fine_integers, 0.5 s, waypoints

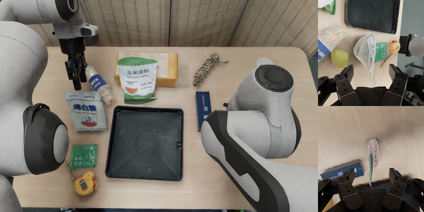R 444 -205 184, 0 0 -100, -98 22 0, 66. L 583 292 182, -64 -9 -76, -75 -10 65, 66. Camera 216 -9 884, 39 3 -92, 7 -100 0
44425,-20537,18373,19596,-24505,-27,6600,58282,29195,18230,19084,-16748,-6128,6578

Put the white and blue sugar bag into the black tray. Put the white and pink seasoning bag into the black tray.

44249,-20623,10456,19610,-24514,20,6600,53045,28471,12143,19091,-16752,-6139,6600
